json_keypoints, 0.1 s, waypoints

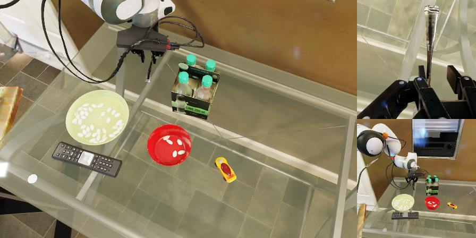R 572 361 16, -4 0 -100, -99 16 4, 36. Camera 639 -186 633, 3 45 -89, 100 -7 0
{"arm": {"points": [576.7, 361.0, 136.1, 599.3, 356.1, 15.1, 544.1, 365.3, 17.4]}}

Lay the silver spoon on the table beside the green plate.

{"arm": {"points": [578.2, 362.4, 132.4, 603.1, 358.3, 12.2, 551.2, 367.2, 12.6]}}
